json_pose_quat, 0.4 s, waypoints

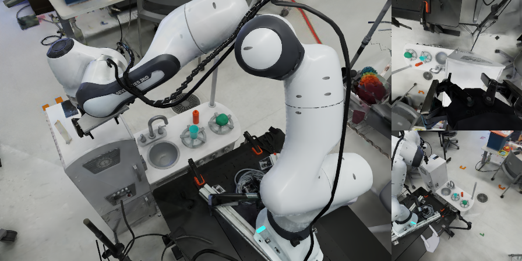R 499 385 471, 0 -4 -100, -19 98 -4, 88. Camera -112 362 1240, 51 -26 -82, -45 -89 0
{"arm": {"position": [0.499, 0.385, 0.471], "rotation": [0.004, 0.095, -0.995, 0.021], "gripper": 0.088}}

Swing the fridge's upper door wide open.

{"arm": {"position": [0.507, 0.398, 0.473], "rotation": [0.001, 0.082, -0.997, 0.001]}}
